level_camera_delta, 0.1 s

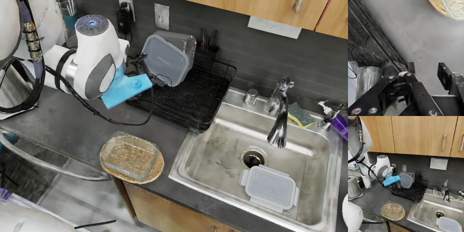R -174 689 564, 0 98 21, -86 11 -49, 38. Camera 1016, 0 82 58, 100 0 0

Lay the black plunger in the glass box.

R490493531513526500506
